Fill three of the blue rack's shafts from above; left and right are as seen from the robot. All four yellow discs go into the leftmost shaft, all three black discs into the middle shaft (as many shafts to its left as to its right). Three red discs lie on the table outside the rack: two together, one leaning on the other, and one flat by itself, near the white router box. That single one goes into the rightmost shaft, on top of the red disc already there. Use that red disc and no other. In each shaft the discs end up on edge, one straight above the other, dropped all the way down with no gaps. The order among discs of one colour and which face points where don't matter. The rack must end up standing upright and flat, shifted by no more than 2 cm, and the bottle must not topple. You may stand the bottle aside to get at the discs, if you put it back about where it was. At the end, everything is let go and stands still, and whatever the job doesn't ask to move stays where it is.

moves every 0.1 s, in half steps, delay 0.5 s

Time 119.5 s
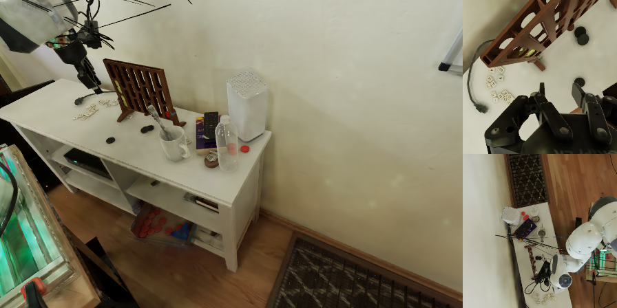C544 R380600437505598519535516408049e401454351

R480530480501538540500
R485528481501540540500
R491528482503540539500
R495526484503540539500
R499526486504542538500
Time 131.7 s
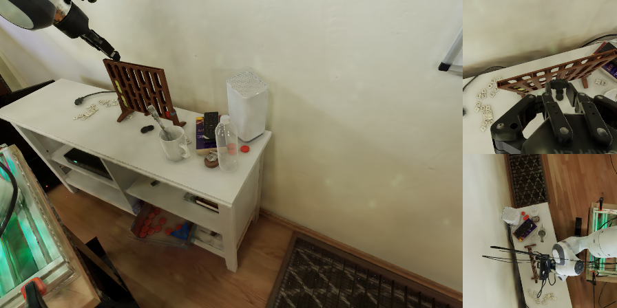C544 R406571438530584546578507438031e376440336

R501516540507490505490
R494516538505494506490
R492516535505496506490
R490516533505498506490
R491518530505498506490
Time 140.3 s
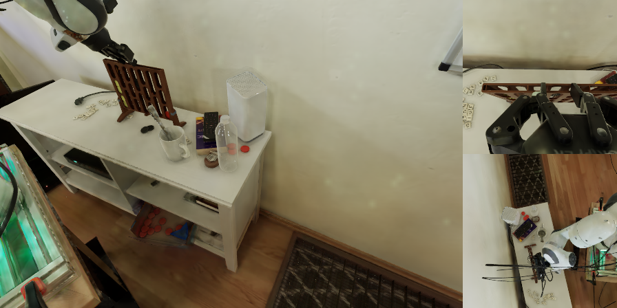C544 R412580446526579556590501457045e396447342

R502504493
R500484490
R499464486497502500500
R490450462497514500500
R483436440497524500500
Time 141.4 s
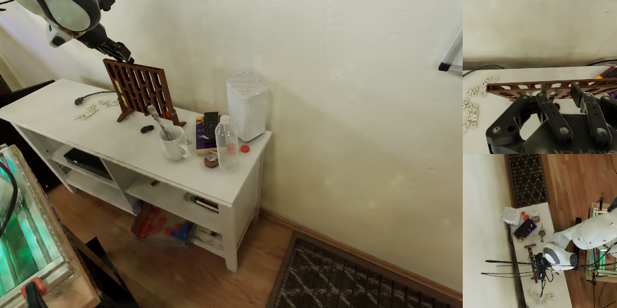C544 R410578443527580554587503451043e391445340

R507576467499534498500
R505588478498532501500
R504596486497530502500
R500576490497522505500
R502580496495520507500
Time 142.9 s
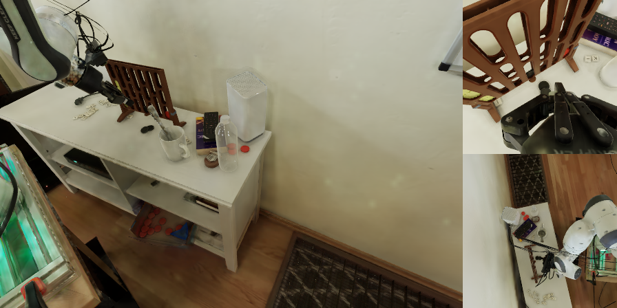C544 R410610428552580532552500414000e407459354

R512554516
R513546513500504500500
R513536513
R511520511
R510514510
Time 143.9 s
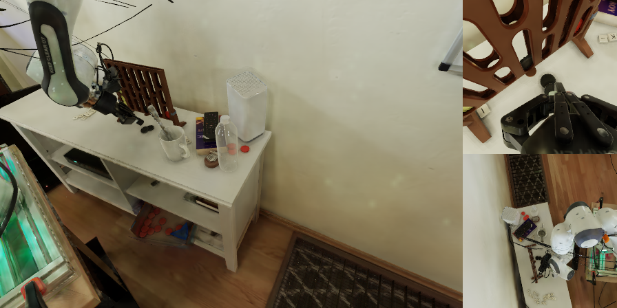C544 R411632430553581526543501410000e417479367

R509504505
R509500505
R512496506
R512494506
R512492506
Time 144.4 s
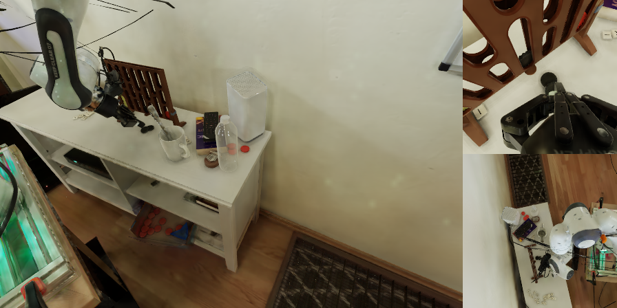C544 R411635431553581526543501410000e418482368

R511492504
R510492503
R507492502
R504492502
R503492500
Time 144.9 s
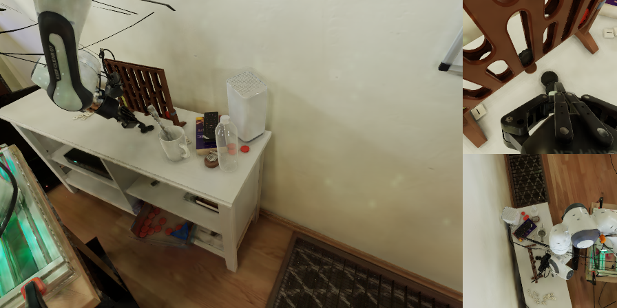C544 R411636431553581526543501410000e418483369

R502492499
R500494497
R498498494
R497500492
R497500492
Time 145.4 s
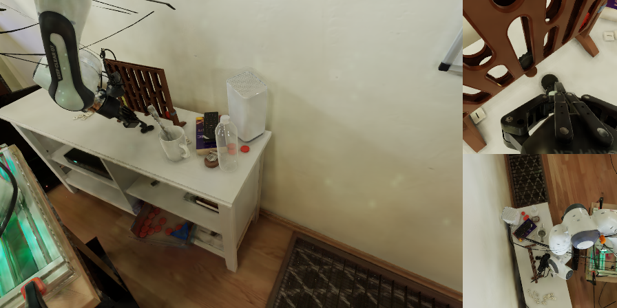C544 R412636432554580526543500410000e418483369

R497500492
R498500494
R498500497
hold
hold
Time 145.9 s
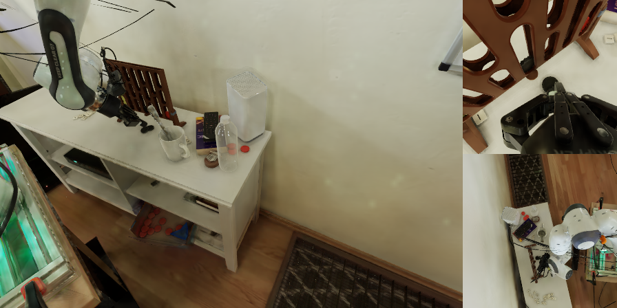C544 R413635432554580527544501410000e417482369

hold
hold
R497506502
R495512504
R495514504
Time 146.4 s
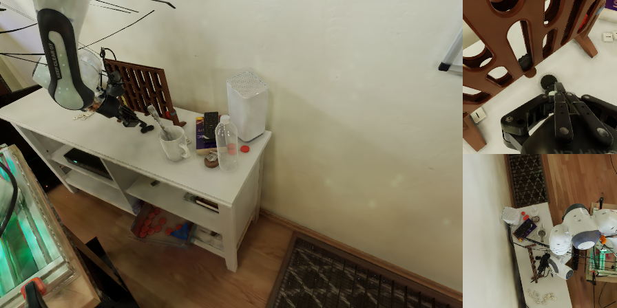C544 R412636431554580526543500410000e417482369

R497518502
R498522501
R500526500
R498530501
R500528503
R499526506
R499522508
R500520510
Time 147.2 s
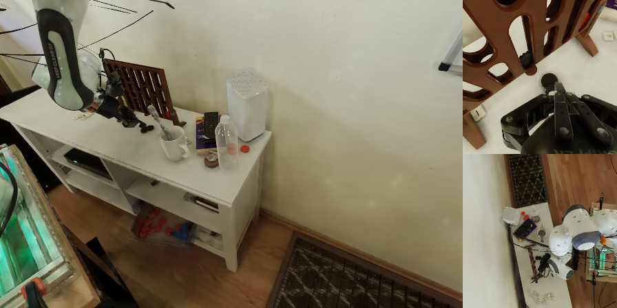C544 R411636431554580526544500410000e417482370

R500520513
R500520513
R501518512
R502514509
R501508504
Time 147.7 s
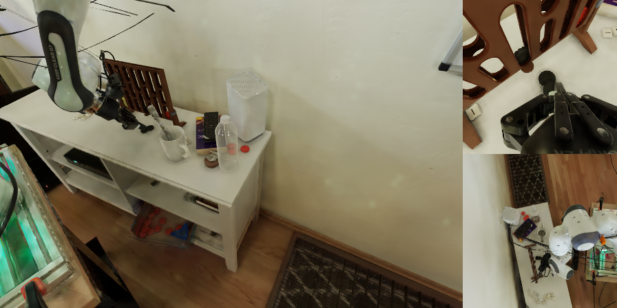C544 R411637430554581525544499410000e417483370

R500506500
R499506498
R490510497
R481512495
R466514489498504504500
R448514482498506507500
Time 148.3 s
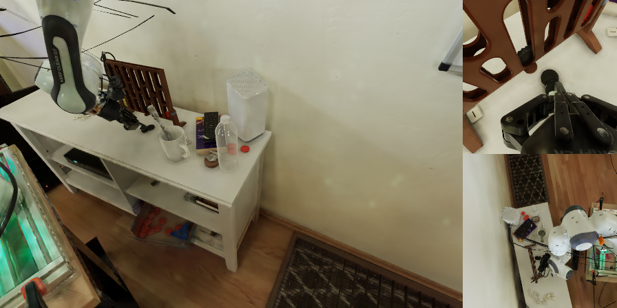C544 R412639431554580526544500410000e417485371

R435514475493512513500
R427514469489518519500
R425512463487522523500
R427508463489524524500
R435500470490524526500
R435500470491526527500
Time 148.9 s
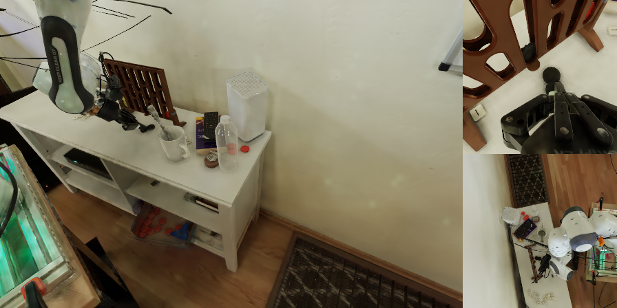C544 R409639432554580527542501409000e416486372

R435500470492526529500
R434500468492526529500
R435500470492524529500
R439500471494522528500
R445500472494518525500
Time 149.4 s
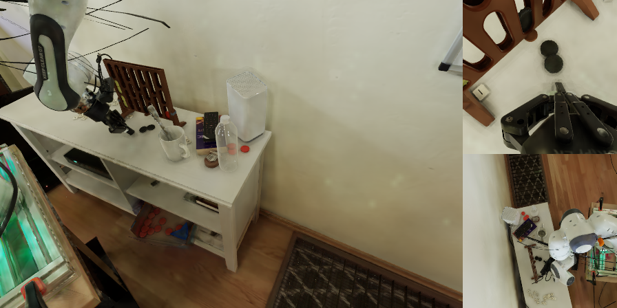C544 R398641427549586516530500405000e416487374

R457500475496512521500
R460498475496510518500
R459500474496510518500
R455500472496512518500
R452500472495512519500
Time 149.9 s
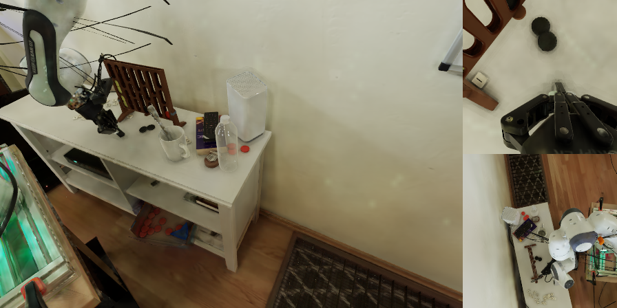C544 R390642424539592507517500401000e417487373

R452500472495510519500
R455500472496510518500
R462500474497508515500
R467500475496506514500
R471500477494504512500
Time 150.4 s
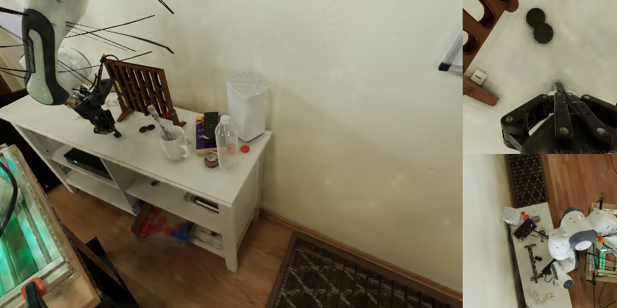C544 R387642424535594505511501401000e418488372

R471500477494502512500
R473500478496502511500
R473498478496502511500
R473498478496502511500
R473498478496502511500
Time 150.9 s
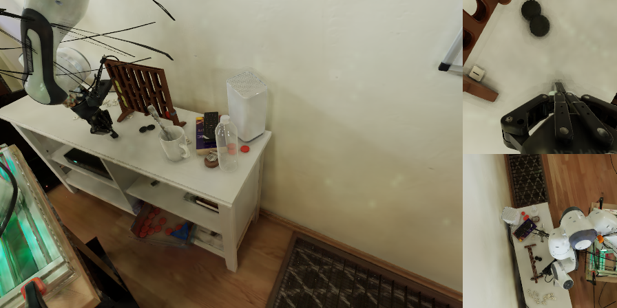C544 R384642423532595504507502400000e418488372

R486492488497508510500
R499484498502514509500
R504474502509524505500
R507464502514532502500
R505454503519540498540
R507446502523544494540
R514442502525546490540
R524440501527546486536
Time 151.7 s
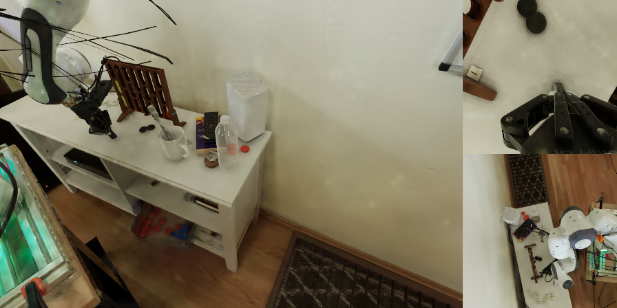C544 R384642422530595503503502400000e419488371

R530444502529546485526
R532446502530546486516
R534450501530546486507
R536454500531544488500
R537456501531544488500
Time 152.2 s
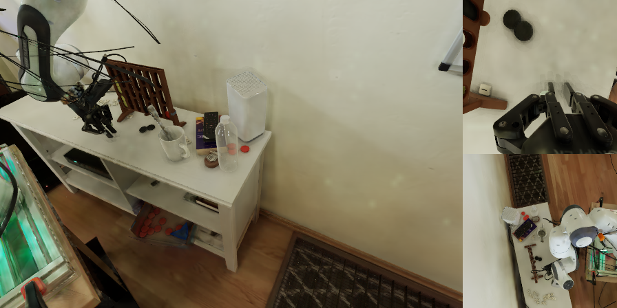C544 R382639423529595505475513404027e419487370

R537458501531544488500
R537460504533544490500
R538460506533544490500
R539462507534544491500
R541462506534544491500
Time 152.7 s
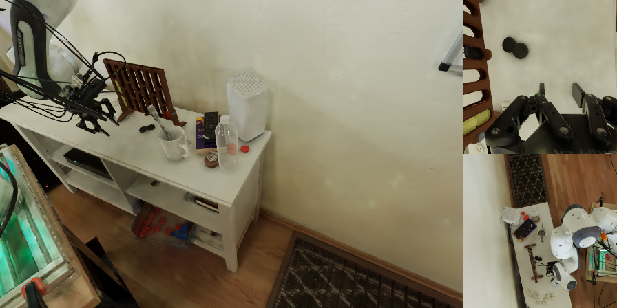C544 R385635424536593511447529420049e418483369

R541464506535544493500
R541464506535542493500
R541466506538542493500
R539468507538542493500
R539470507536542494500
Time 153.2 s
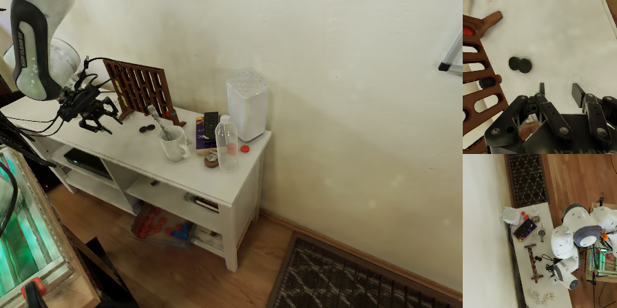C544 R389633425541590516427543447049e419483368

R537472509538542496500
R537476509538540496500
R536478507537540499500
R536482507538540500500
R536484507538540500500
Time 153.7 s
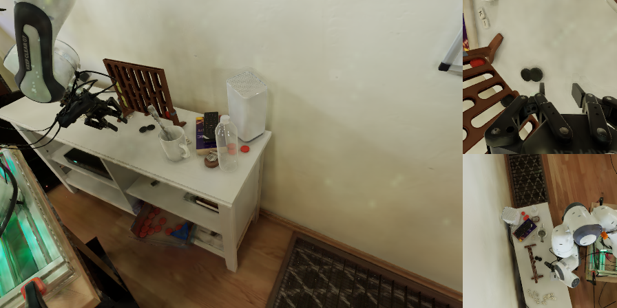C544 R394632426548585521416551481049e420483367

R536486507538540500500
R535486508540538502500
R532488508540538502500
R533488507541538503500
R533490507541538503500
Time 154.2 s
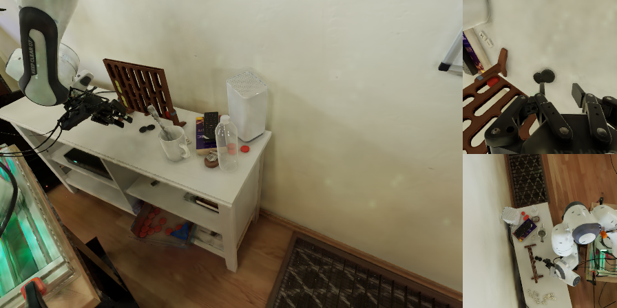C544 R399631428553580527415551516049e421484366

R533492507541536503500
R531494506541536503500
R529496505541536503500
R528500503541536506500
R525502503539536510500
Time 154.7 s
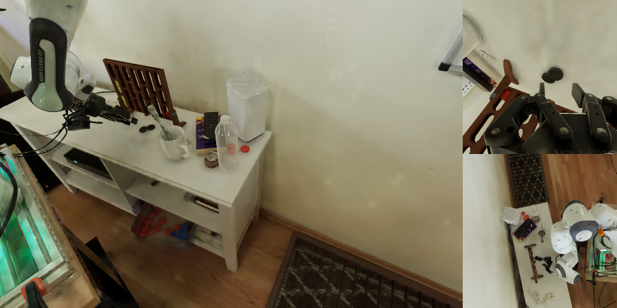C544 R403632430558575532422539549049e424488365

R524506501538536513500
R522508503537538514500
R521502504525526509500
R518504504515516503500e524532479
R516504508507506499500e519530482
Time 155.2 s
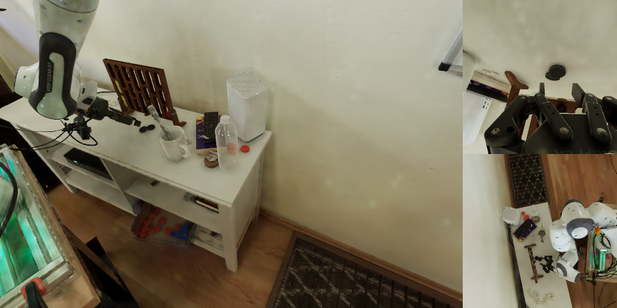C544 R406633431562570536436518574049e427493364

R515506506
R515506506
R515500506
R517496505501500494500
R518490506499500493500e507506492
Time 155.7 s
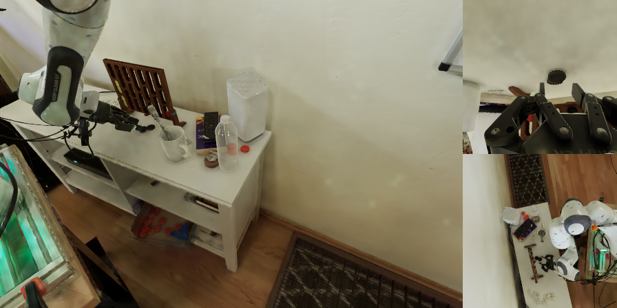C544 R407636431562569537449500586049e431499362

R519488505499500493500
R519488505499500493500
R517486505501498494500
R514488504
R508490504
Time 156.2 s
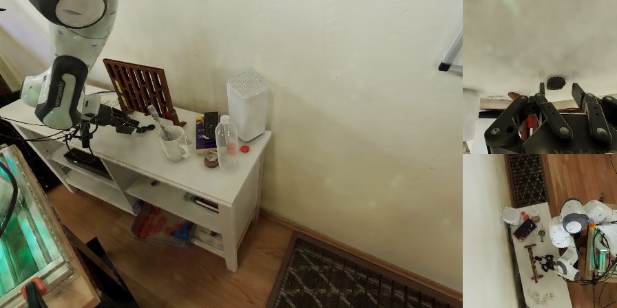C544 R407639431562569537451498587049e433503361

R504492502
R498494501
R497496500
R496498498
R498498497
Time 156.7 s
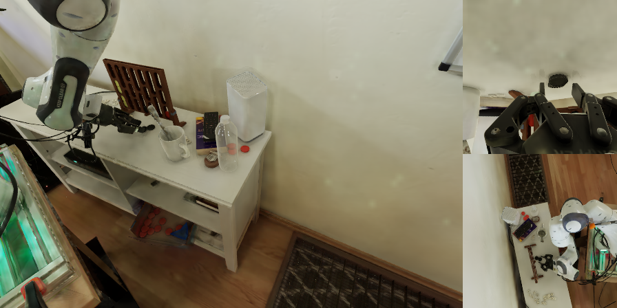C544 R409638431563568537451498587049e433504360

R498498497
hold
hold
hold
hold
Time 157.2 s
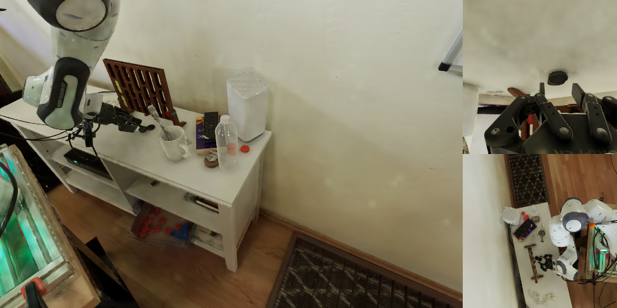C544 R409637432564567537450499587049e433504360

hold
R502502503
R504506505
R504512505
R504518505
R504520505
R504526505
R504532505
R504530505
R504526505
R503522508
R503518508
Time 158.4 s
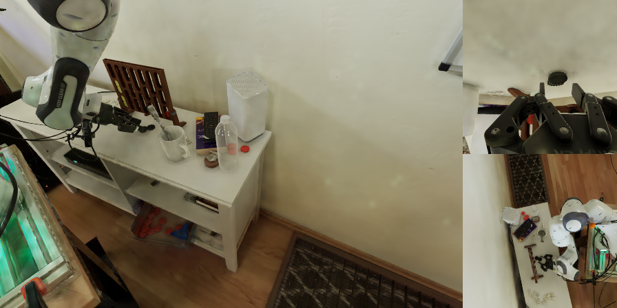C544 R409638431564567538450499587049e434504360

R501514507
R499510506
R498506504
hold
hold
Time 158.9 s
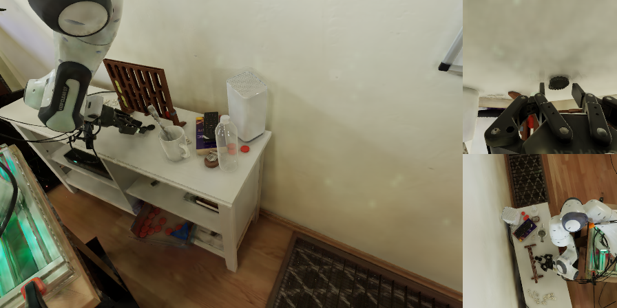C544 R409640431564568537450499587049e434506360

hold
hold
R500498497500500500460
R499498498500500500460
R500498500500500500460
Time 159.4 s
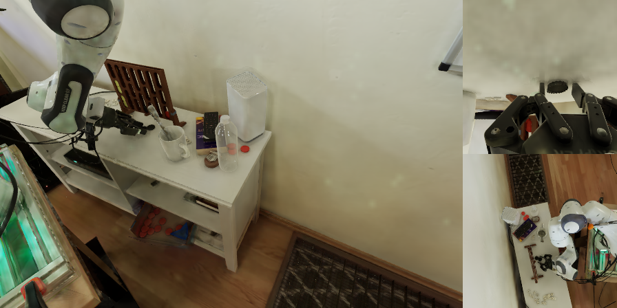C544 R409642432564567537450499587049e433507361

R499498498498500501465
R499500498498500501469
R499500498498500501469
R499500498498500501469
hold
